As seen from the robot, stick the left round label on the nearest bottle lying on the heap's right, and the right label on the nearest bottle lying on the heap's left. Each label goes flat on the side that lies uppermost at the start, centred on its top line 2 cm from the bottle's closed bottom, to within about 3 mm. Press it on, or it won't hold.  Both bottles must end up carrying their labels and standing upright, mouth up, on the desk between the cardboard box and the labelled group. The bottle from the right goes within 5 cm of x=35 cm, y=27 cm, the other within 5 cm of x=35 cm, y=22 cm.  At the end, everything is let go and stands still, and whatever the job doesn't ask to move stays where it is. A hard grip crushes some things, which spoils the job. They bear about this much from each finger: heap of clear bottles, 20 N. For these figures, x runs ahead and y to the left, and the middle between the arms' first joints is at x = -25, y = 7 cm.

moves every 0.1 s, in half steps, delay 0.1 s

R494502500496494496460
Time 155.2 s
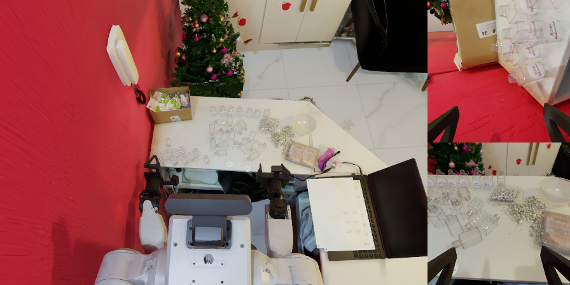C567 R556818356500536593600501499089e549806198 L431820358499539592500592461090e461806203

R486498503493488492460
R476498508489478483472
R467496510484470477493
R463490514482464475500
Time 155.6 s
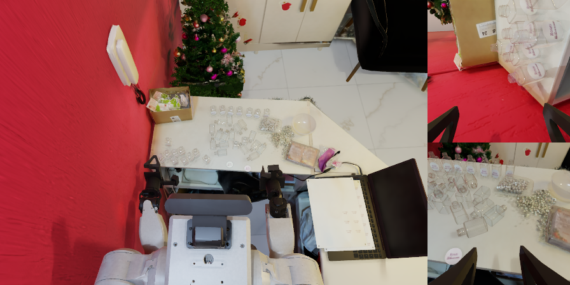C567 R550822356491547588599493513046e558806200 L431820358499539592500592461090e461806203

R467488516482464473500
R467490516484464473500
R467490516484462473500
R469492516482462473500
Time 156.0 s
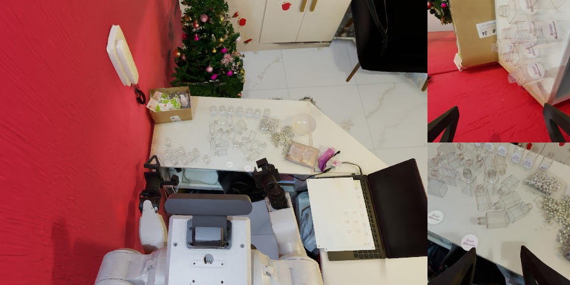C567 R544823357480560578592483536047e575807210 L431820358499539592500592461090e461806203

R469492518482462473500
R467494520482462471500
R469494520482462471500e479524584
R471494522480462471500
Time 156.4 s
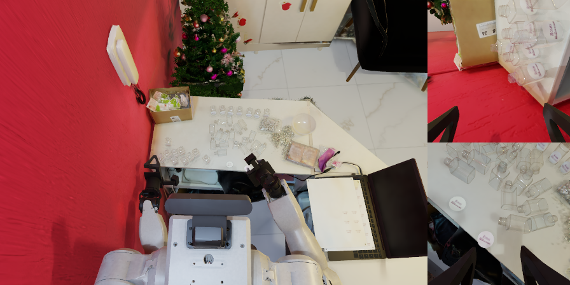C567 R536823358473573562576477560047e592805225 L431820358499539592500592461090e461806203

R459498519476462472500e407546578
R432508508468454472500e443530606
R439502514468452466500e487508633
R449494523470450464500e516490653
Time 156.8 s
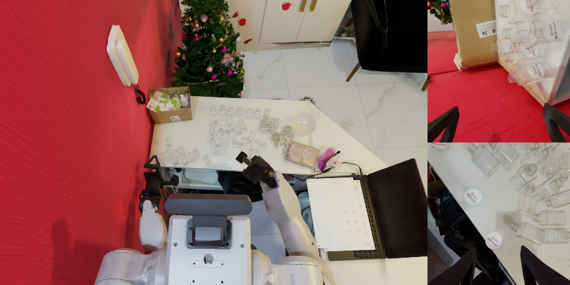C567 R529826358472585544557477579047e586808238 L431820358499539592500592461090e461806203

R456492527471450462500e531476662
R460496525471450462500e535466666
R460498525471448460500e531458668
R460498525469446458500e524450673
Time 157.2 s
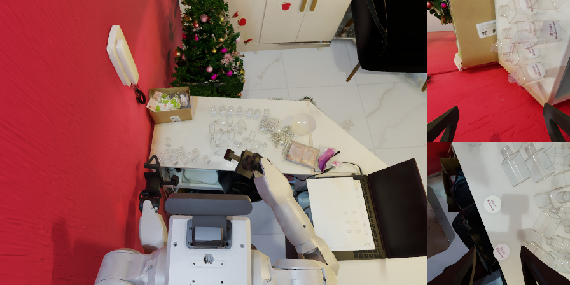C567 R521826359476594525534483593047e588806257 L431820358499539592500592461090e461806203

R458498525469444458500e518440679
R460498525467442456500e546402705
R464498524467440454500e557368729
R474508524471448458500e550374703
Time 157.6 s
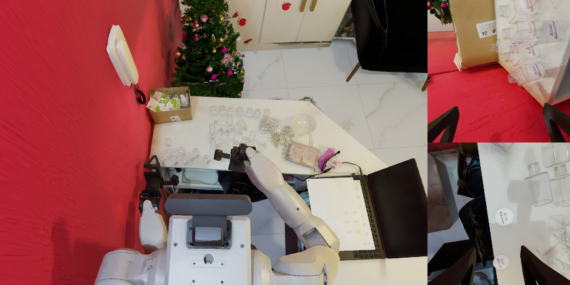C567 R515827360483598512515490598047e590802273 L431820358499539592500592461090e461806203

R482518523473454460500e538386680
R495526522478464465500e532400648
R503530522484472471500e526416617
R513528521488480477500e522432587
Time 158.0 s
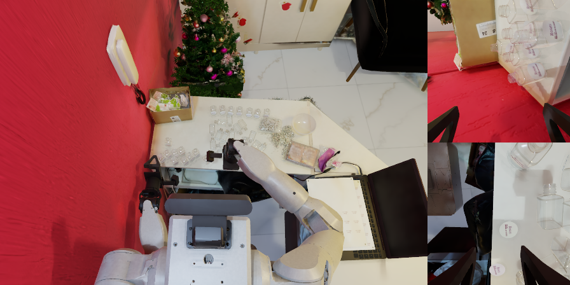C567 R510830360493600501498499600047e594793289 L431820358499539592500592461090e461806203

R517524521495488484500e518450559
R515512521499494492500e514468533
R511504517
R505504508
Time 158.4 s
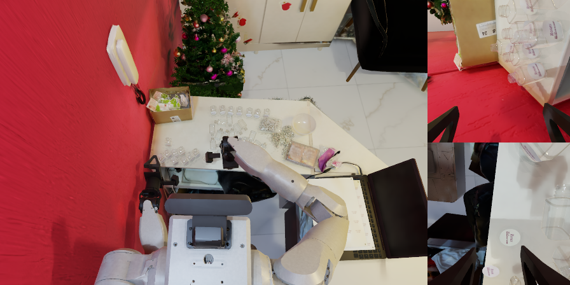C567 R512834363500600497493503600047e596787297 L431820358499539592500592461090e461806203

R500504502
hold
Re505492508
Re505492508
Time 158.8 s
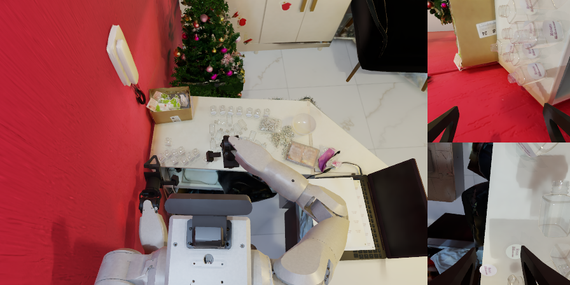C567 R512835363499600497492503600047e596786297 L431820358499539592500592461090e461806203

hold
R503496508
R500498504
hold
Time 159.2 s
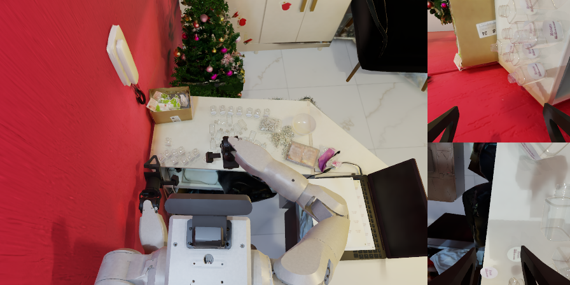C567 R512835363500600497492503600047e597786298 L431820358499539592500592461090e461806203

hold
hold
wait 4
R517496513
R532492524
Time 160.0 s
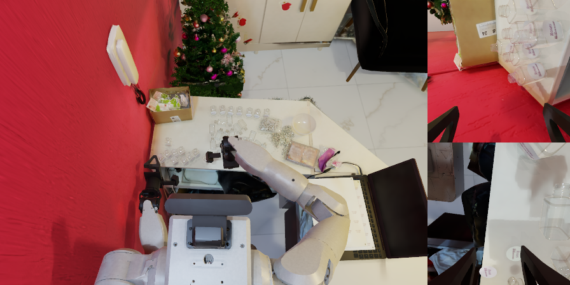C567 R512835363500600497492503600047e597785298 L431820358499539592500592461090e461806203

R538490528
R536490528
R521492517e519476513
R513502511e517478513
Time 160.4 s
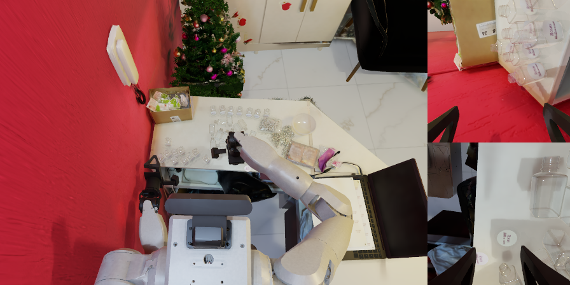C567 R518833368499600497492503600047e600783299 L431820358499539592500592461090e461806203

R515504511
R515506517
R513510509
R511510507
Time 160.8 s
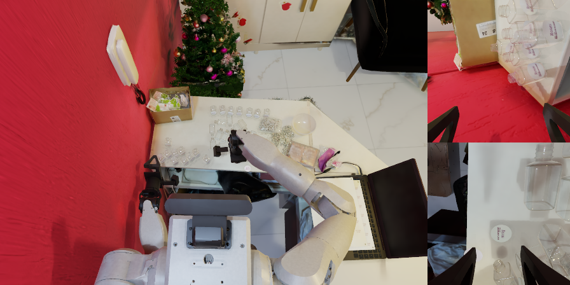C567 R520834370500600498492502600047e602781300 L431820358499539592500592461090e461806203

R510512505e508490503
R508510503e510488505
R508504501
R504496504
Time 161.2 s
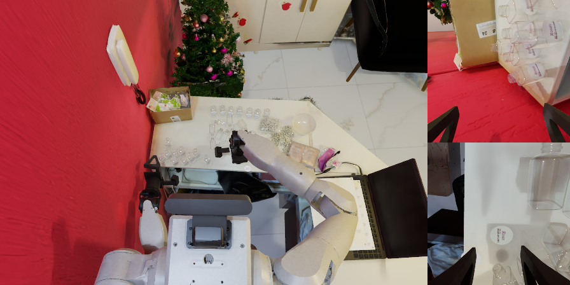C567 R521837370500600497491503600047e602780300 L431820358499539592500592461090e461806203

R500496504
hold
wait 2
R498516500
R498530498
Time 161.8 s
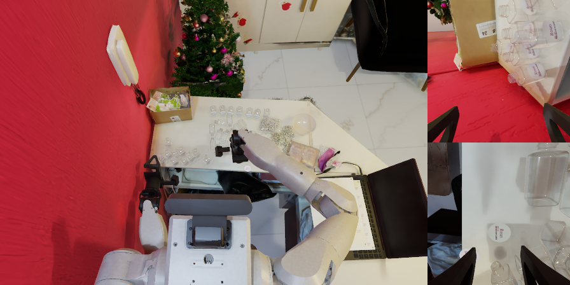C567 R522836370500600497492503600047e603780300 L431820358499539592500592461090e461806203

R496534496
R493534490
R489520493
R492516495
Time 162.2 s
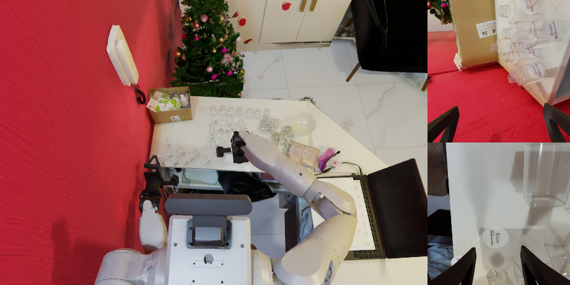C567 R523841371500600498493502600047e602781299 L431820358499539592500592461090e461806203

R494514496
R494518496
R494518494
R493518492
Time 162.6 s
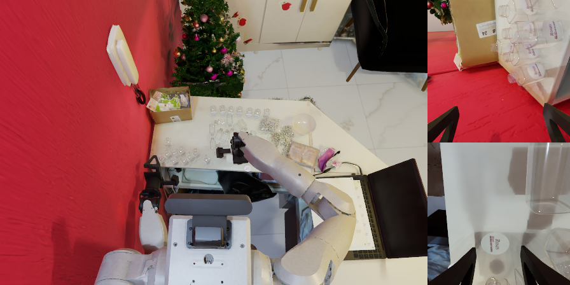C567 R523844371501600498493502600047e601782298 L431820358499539592500592461090e461806203

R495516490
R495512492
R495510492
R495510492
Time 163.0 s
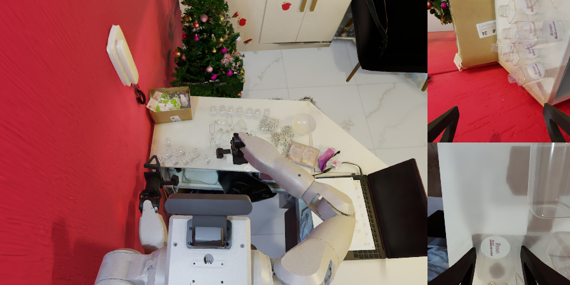C567 R523844371500600498493502600047e601783298 L431820358499539592500592461090e461806203

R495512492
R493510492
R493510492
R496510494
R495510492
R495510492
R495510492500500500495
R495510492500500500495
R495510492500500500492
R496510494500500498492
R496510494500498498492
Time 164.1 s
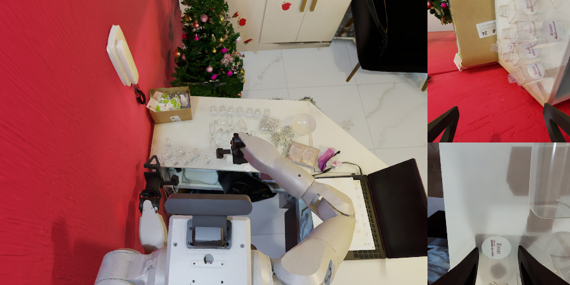C567 R523844371500600498493502600039e601783298 L431820358499539592500592461090e461806203

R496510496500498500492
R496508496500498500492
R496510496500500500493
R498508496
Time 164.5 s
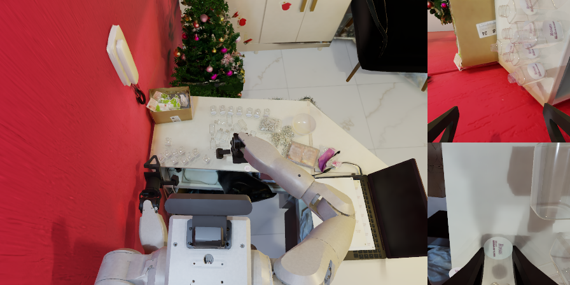C567 R523844370500600497493503600029e601783298 L431820358499539592500592461090e461806203

R498506496
R498506496
R498492498500496500506
R500478498500494500500
R506438500500488500500
R512402503500482500500
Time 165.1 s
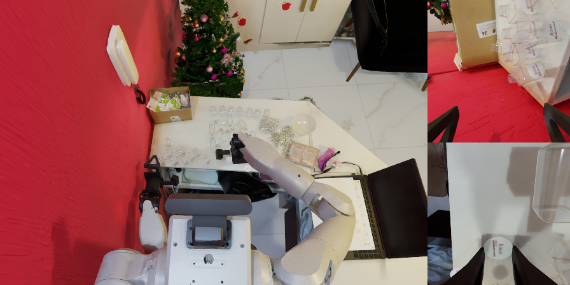C567 R522843369500600497490503599029e602782298 L431820358499539592500592461090e461806203

R540388521504476500500
R564396534506472500500e562420524
R590438530502468498500e571422507
R610464533502464496500
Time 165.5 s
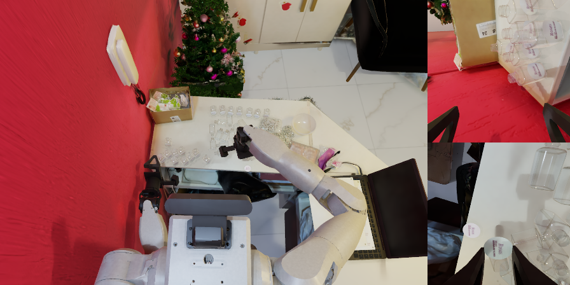C567 R528826371499600497471503596029e609773301 L431820358499539592500592461090e461806203

R592490530502474498500
R563508516500486498500
R526518506e516480499
R504518498e506484506
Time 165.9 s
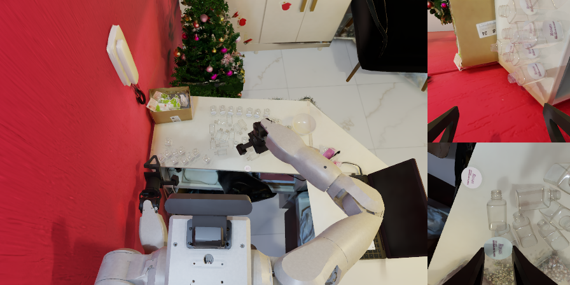C567 R543827375501600498456502590029e618765299 L431820358499539592500592461090e461806203

R502512500
R505502512
R503502510
R502504504
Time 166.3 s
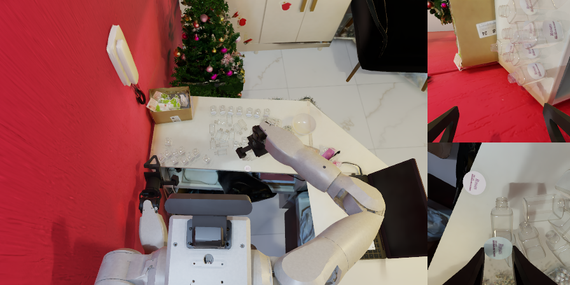C567 R543830374501600497455503589029e619764300 L431820358499539592500592461090e461806203

R500502504e503486508
R500500504e505484510
R502494504
R503486512
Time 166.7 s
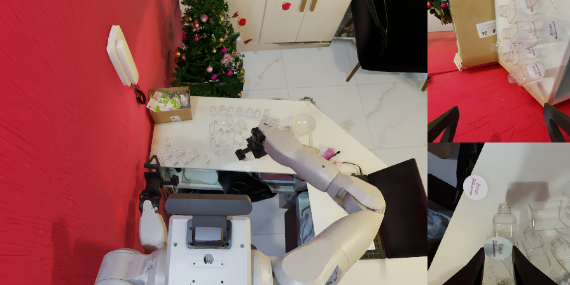C567 R542833373501600496455504589029e619763300 L431820358499539592500592461090e461806203

R503488510
R502492506
R504494504
R502496502
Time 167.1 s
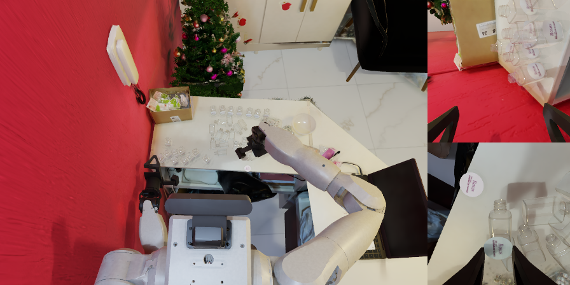C567 R542831375501600498455503589029e619763301 L431820358499539592500592461090e461806203

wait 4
R500502500
R498508500
R498512500
R498516500
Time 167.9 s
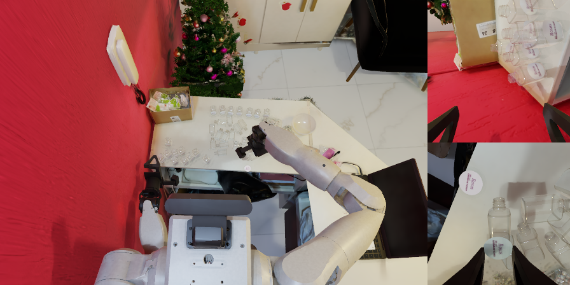C567 R543831375501600498455503589029e619763301 L431820358499539592500592461090e461806203

R498518500
R498520498e498496504
R494522496e498496506
R494518496
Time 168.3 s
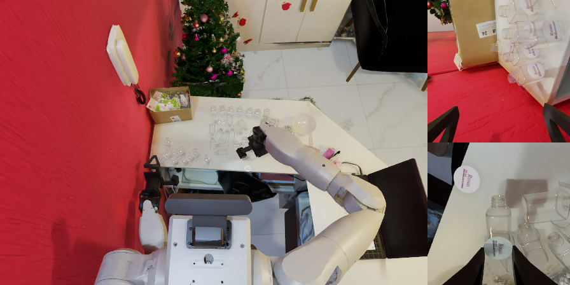C567 R544835375502600498456503590029e619763301 L431820358499539592500592461090e461806203

R496510506
R496512502
R494516496
R494514496
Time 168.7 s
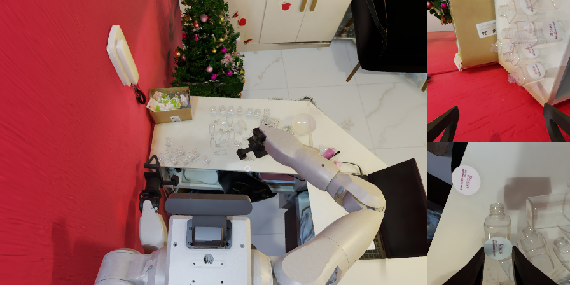C567 R544836375502600498456502590029e619762301 L431820358499539592500592461090e461806203

R494510496
R494506496
R492504497
R492504497
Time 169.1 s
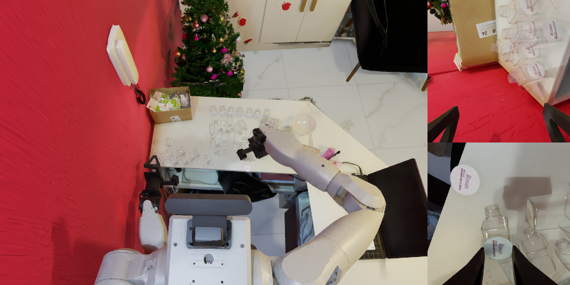C567 R544837375502600498456502590029e619763301 L431820358499539592500592461090e461806203

R494504498
R494504498
R496504498
R498504498
R500504498
